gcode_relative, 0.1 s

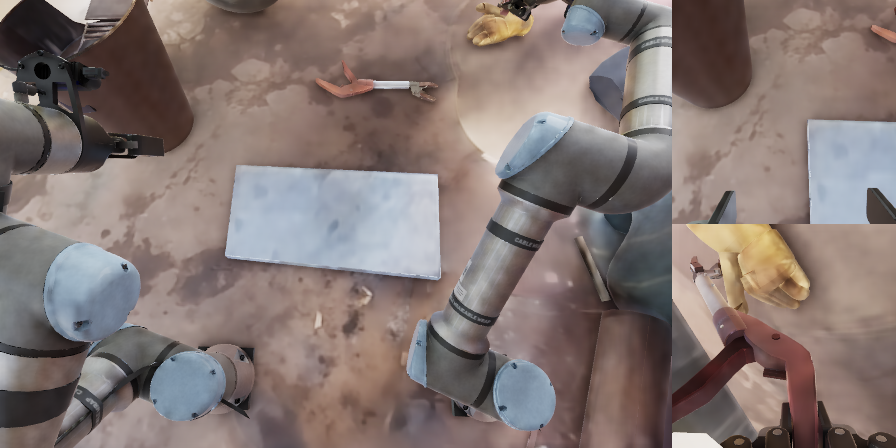R 949 -404 232, 55 35 -76, -83 32 -45, 19. L 371 373 419, 48 2 -88, 2 -100 -1, 88. Camera 67 27 920, 34 2 -94, 2 -100 -1

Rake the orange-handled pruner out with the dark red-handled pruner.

T1 G91 G1 X-1.1 Y-0.2 Z0.3 A-0.1 B0.1 C-0.1 S0.0
